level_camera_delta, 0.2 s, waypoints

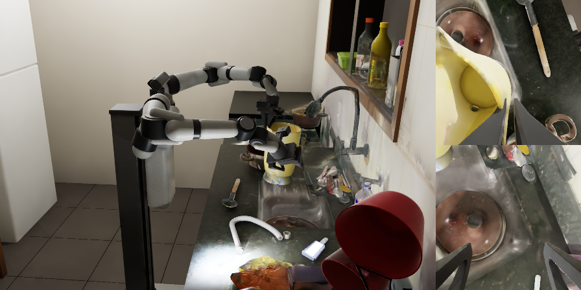R 260 584 1383, 55 74 39, 81 -36 -46, 70. L 197 532 1649, -19 92 -35, -88 0 47, 7. Base. Camera 785, 0 34 94, 100 0 0

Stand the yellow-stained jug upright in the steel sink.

R500500500500500500501 L500529503501500500493 B500500500
